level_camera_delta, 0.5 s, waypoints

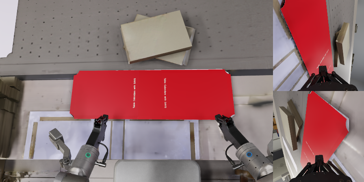R 197 790 163, -34 55 76, 23 83 -50, 0. L -166 792 170, 19 54 82, 12 -84 53, 0. Camera 864, -8 95 31, 100 8 0

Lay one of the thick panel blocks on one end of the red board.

R498489522498497499500 L501490518
